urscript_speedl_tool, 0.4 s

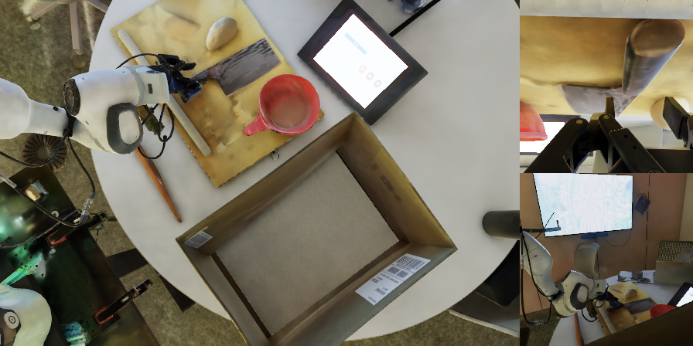R -123 875 372, 63 64 44, -58 0 82, 50. Camera 933, 5 99 12, 100 -5 0

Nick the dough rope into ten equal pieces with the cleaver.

speedl(in_tool([0.011, 0.001, 0.034, 0.00, 0.00, 0.00]), a=5)
rq_move(106)
